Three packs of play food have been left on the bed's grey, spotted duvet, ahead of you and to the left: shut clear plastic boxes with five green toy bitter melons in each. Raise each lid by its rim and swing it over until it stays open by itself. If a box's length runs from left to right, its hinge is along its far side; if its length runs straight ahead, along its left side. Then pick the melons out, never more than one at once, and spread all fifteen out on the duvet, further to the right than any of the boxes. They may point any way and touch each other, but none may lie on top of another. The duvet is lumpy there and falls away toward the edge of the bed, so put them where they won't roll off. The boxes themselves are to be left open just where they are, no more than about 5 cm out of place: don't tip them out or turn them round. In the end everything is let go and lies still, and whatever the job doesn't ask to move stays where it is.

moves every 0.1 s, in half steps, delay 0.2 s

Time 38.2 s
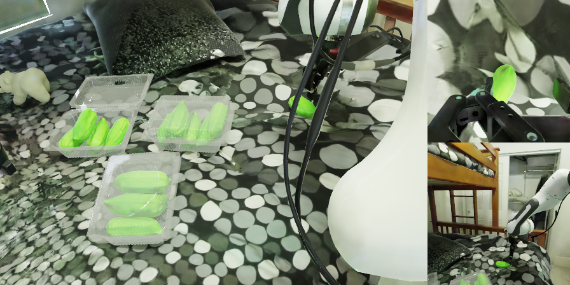C542 R552659466494600506423499436070e552524367

R499502501
R497502503
R497502503
R497502503
R497502503
R497502503
R494502506e497502503
R480500514503502500500e491506506
R459498526503506500500e484510510
R432496541504510501500e474518517
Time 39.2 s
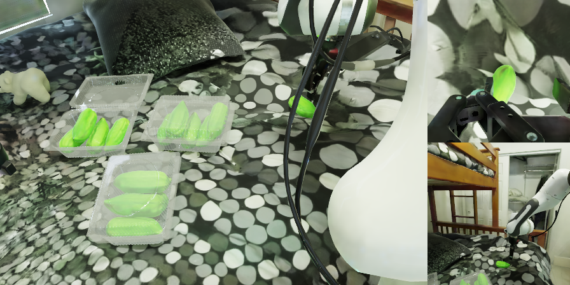C542 R551659466494600506423499436070e551524367

R404492559504514501500e464526524
R377494572506518503500e454536530
R352496577504522504500e446546536
R331498578503524506500e439554540
R311498575503528506500e432562539
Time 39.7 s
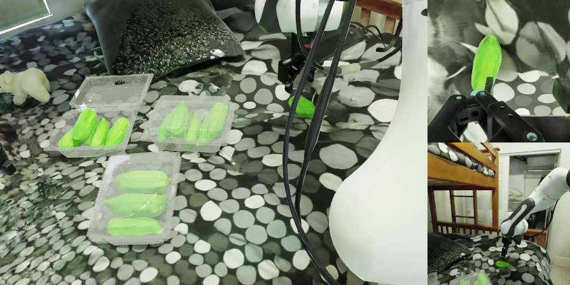C542 R535656472494599509418500443070e546526368

R292496571504530507500e425566537
R277494560503532509500e419572534
R266494549503532511500e413576528
R258494535503534511500e409578524
R254494519503534511500e408582517
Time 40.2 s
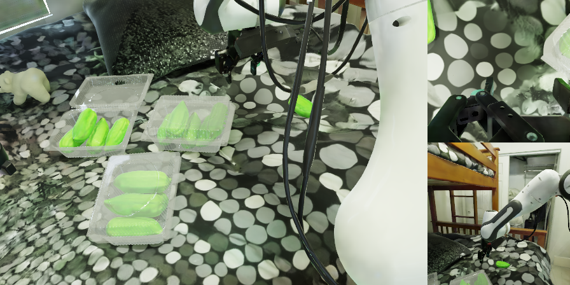C542 R496652481491599513409498459070e532533371

R254494502501534513500e407584510
R257492488500534514500e407584504
R267492475500534514500e409584499
R278492464500532514500e414584492
R296494456500530514500e420582489
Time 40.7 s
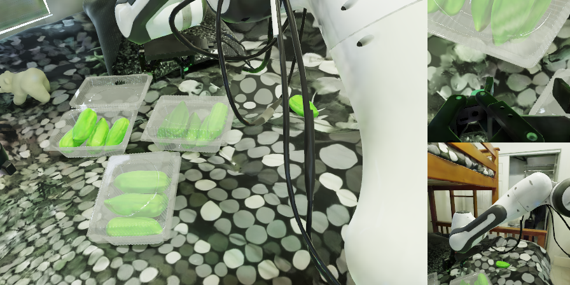C542 R449648478487598517403490479070e515542371

R313496451498528516500e428578486
R337498450498526513500e435574485
R361500454497524511500e445570486
R386502460498520510500e455564488
R414504472497516508500e466556494
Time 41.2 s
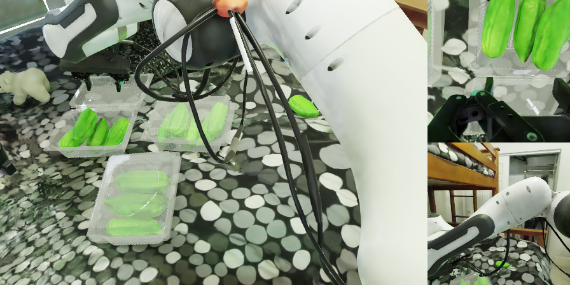C542 R411643465481596520402482497070e501551366

R445508486497510506500e477546500
R472512500497506503500e487538504
R489512508
R497514511
R498514510
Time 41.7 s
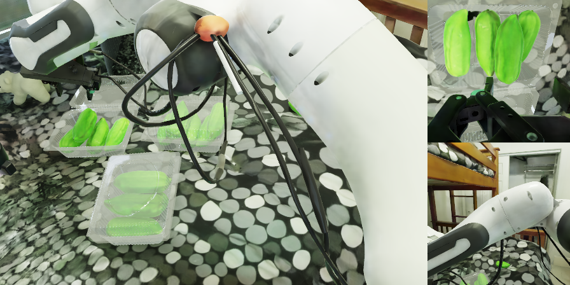C542 R397642458479595521403478504070e495556363

R498514510
R500514508
R498512507
R499508504
R497504503
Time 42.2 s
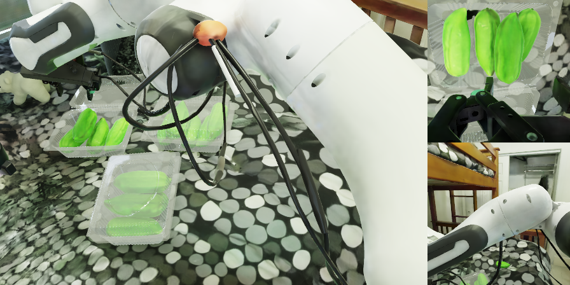C542 R397643459480596521403478505070e495558364

hold
R497498497
R499498496
R499498496
hold
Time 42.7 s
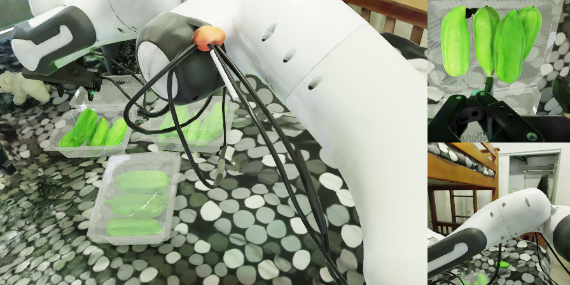C542 R396644460480596521403478505070e495560364

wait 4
R502524493504500499492
R502548487509502497492
R500572486511504497494
R495584489517506497500
R490590496516504499500
